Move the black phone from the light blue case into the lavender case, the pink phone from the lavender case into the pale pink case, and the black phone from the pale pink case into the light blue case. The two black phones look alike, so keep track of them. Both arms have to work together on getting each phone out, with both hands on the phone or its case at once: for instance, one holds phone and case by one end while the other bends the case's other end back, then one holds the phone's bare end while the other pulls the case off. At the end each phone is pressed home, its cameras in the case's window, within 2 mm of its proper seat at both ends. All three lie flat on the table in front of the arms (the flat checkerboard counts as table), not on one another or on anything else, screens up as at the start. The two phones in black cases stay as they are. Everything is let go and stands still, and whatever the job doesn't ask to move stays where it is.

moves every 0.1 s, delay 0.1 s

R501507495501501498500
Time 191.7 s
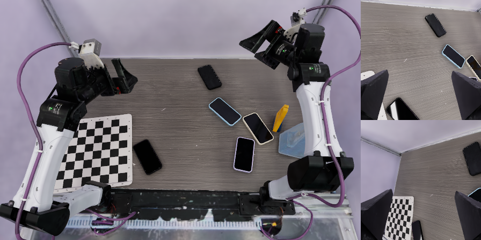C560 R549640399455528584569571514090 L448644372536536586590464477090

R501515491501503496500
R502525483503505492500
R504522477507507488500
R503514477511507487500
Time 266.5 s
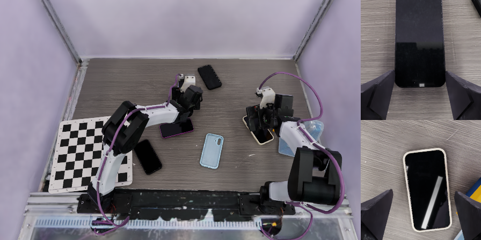C560 R573721376481574564595498530089 L497727408501554584600502498071

R495495510502490504500
R493497510503492504500
R493497511504494504500
R494497512505495505500
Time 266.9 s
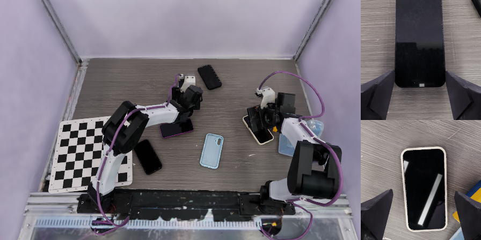C560 R574723376479576562594499534089 L497727408501554584600502498071

R494496512505495505500
R494495512505495505500
R494494511505496505500
R494492511505496504500
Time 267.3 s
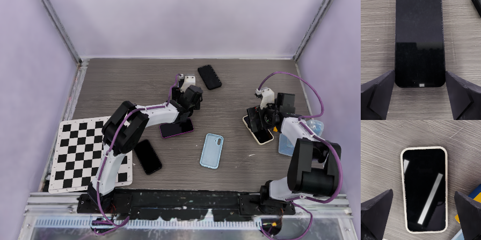C560 R574724376478576561594499535089 L497727408501554584600502498071

R494492511506496504500
R494492511506496504500
R495492510505497504500
R496494508504497503500
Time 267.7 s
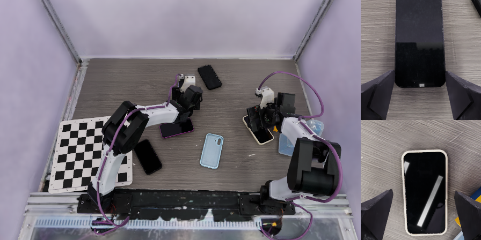C560 R573723377475574563593500537089 L497727408501554584600502498071

R497495505502498502500
R498495504
R499496503
R500496503
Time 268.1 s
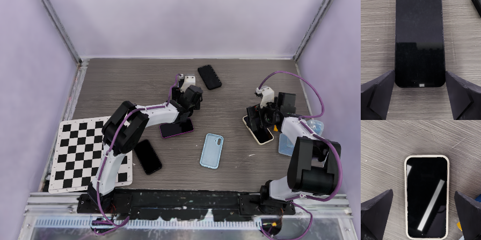C560 R572723378473573563592501538089 L497727408501554584600502498071

R501497502
R501498501
hold
hold
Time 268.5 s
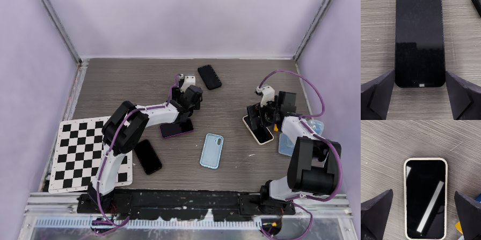C560 R573722379473572564592501538089 L497727408501554584600502498071

hold
R500502498
R500502498
R500502498
R500502498
R500502498
R500502498
R500508501499499500500 L500500500500500500514
R499514503499497500500 L500500500500500500510
R499519505500497500500 L501493503499500500508
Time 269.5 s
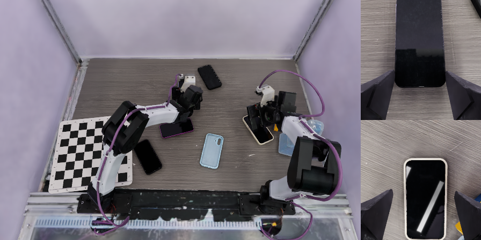C560 R573724379472573562592502539089 L498726409502553585600501497082

R499518506502497500500 L499488505496500501500
R499512507504497500500 L499491515492500501500
R498510504504497501500 L499495522488500501500
R498510501502498501500 L495506524486499502500
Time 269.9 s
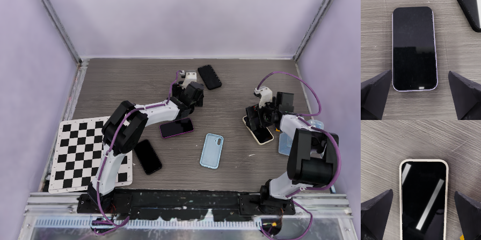C560 R573728381472573562591501540089 L501718413504552585600498497081

R497510498 L488524517482498504500
R498508497 L487535502482499506500
R498509496 L490533497483500506500
R498510496 L493526497485500505500
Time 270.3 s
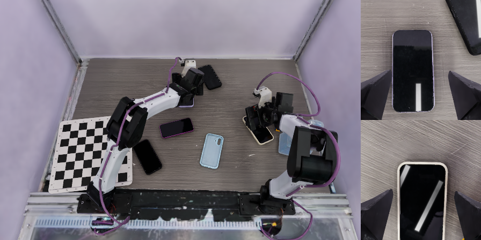C560 R573728382472573563591500541089 L499721420502559581600499499081

R498512496 L494518502488500503500
R497512496 L492517504489499502500
R497510496 L489518501489499503500
R498511496 L490518499490499503500
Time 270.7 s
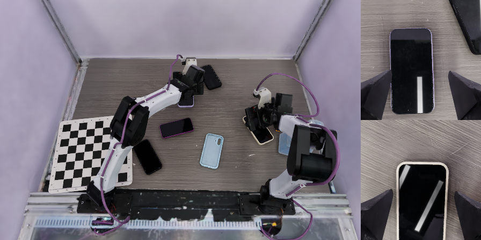C560 R573730381472573562591501541089 L500721422502563578600499498081

R498513496 L492518495491499503500
R497513496 L493517494492499503500
R497510495 L494515494493499503500
R498506496 L494514495494500502500
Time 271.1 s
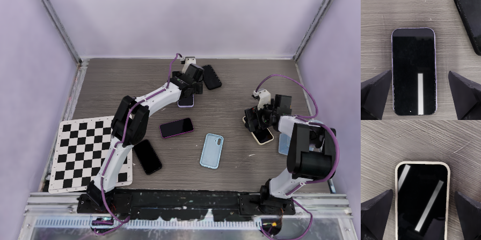C560 R573732381472573562591501541089 L500722422501565576600499499081

R498504497 L494513495495500502500
R498505496 L494510496496500502500
R497505496 L496507498497499502500
R498504496 L497505498
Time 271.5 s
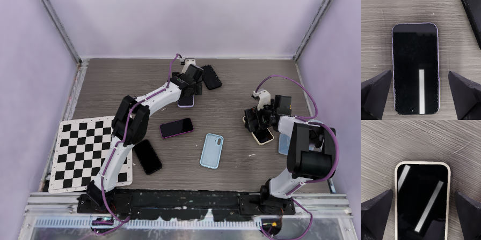C560 R573733381471573562591501541089 L498725421500568573600501499081

R499502498
L501497501
L502495502
L501495502
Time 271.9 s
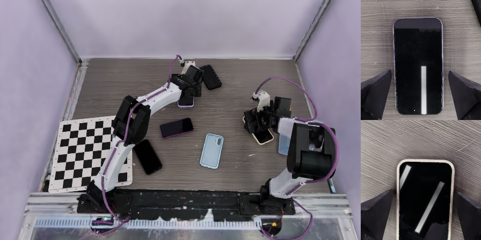C560 R572734381470572563591501542089 L498727421499570572600502499081

L501495502
L501496501
L501496501
L501496501
L501496501
L501496501
L501496501501500499460
L501496501501500499460
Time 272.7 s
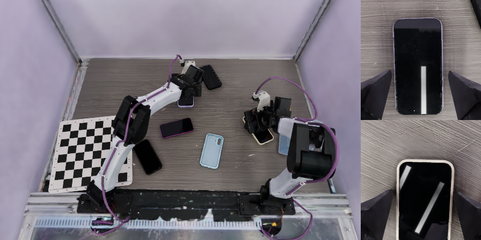C560 R572734381470572563591501542089 L498727421499570572600502499075

L501497501501500499460
L501497501501500499478
L501497501501500499483
L501497501501500499493
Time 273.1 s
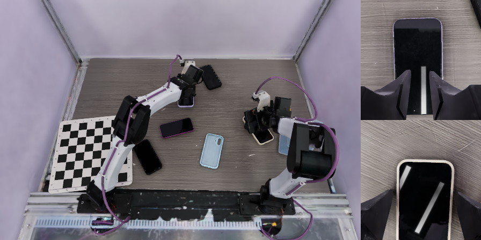C560 R572734381470572563591501542089 L498727421499569572600502499024

L501497501
L500498501
L500498500
L499500499500499500500
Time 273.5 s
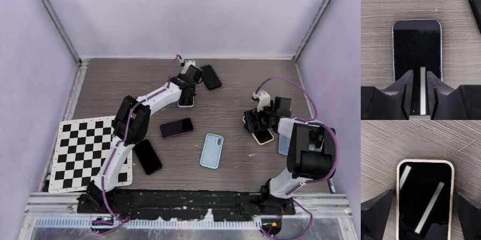C560 R572734381470572563591501542089 L498726421499569572600502499021

L497503497500497500500
L497506496500497500500
L496509496500497501500
L496509495
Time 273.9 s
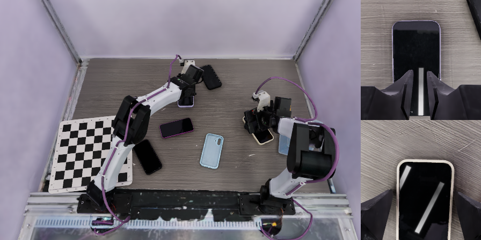C560 R572734381470572563591501542089 L498726422499568573600500501021

L495511495
L496513495
L495513495
L496515495
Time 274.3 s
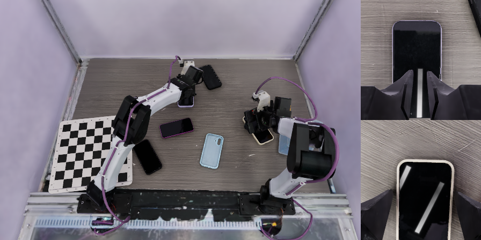C560 R572734381470572563591501542089 L498727422499568573600499502021

L496516495
L496515495499499503500
L495515495498499503500
L495514494498499503500
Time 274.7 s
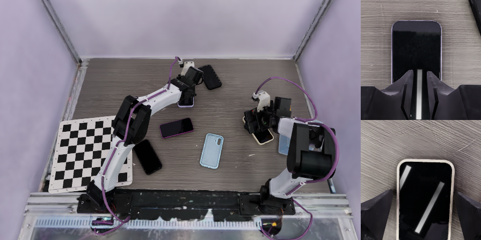C560 R572734380470572562591501542089 L498728422499567574600499502021

L495514494498499503500
L496514494498499503500
L495513494498499503500
L496511495498500503500
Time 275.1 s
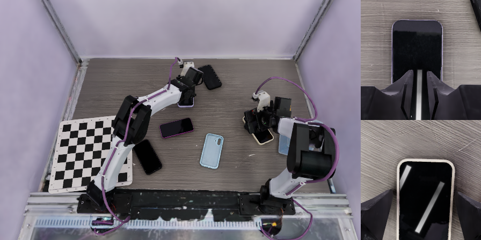C560 R572734380470572562591501542089 L498729422498567574600499503021

L497509496498500502500
L497509496498500502500
L497509495497500502500
L497508495497500502500
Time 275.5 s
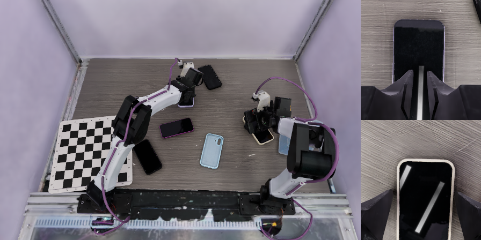C560 R572734380470572562591501542089 L497729422498567575600500504021

L498508495497501502500
L498508495497501502500
L498508495497501502500
L498508496497501502500
L498507496497501502500
L498507496497501502500
L498507496497501502500
L498506496
L498506496
L499506497
L499506497
L499506497
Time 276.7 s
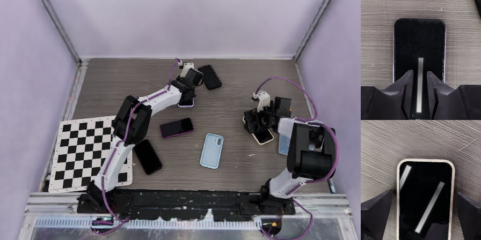C560 R572734380470572562591501542089 L497729421497567574600500503021

L499505497
L501503499
L502501501
L502501501
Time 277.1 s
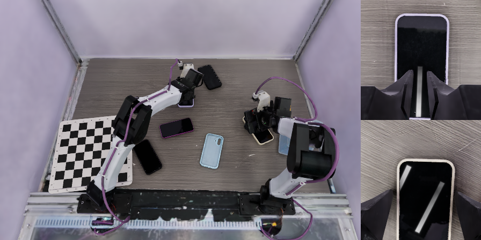C560 R572734380470572562591501542089 L496730420496568573600502503021

L502501501
L501501501
L501501501
L501501502
L502501501
L502501501
L502501501
L502501501
R500500501500500500460 L503495503500500499525
R500499501501500500460 L504489504501500499525
R500500500500500500460 L505474505501500499518
R499500500500500500460 L508459508502500497500
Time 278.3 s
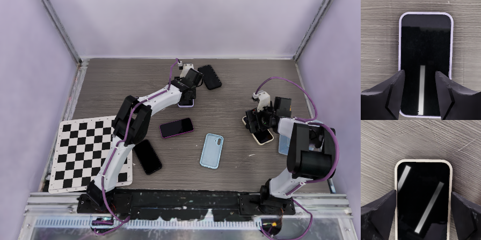C560 R572734380471572562591501542075 L495730419494570571600505503045

R499500500500500500460 L508445510504500496500
R499500500500500500460 L510445514507500494500
R499495501 L509437511510504493500
R500491502 L507431506512508492500
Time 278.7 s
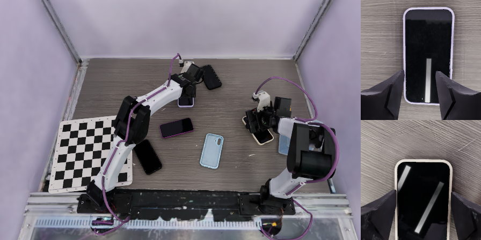C560 R572734380471572562591501542075 L495726418492574566600509502045

R500488503 L506422504514511491500
R500488503 L509420508516509490500
R500488505 L513423516518505488500
R501479508 L511438513519510487500
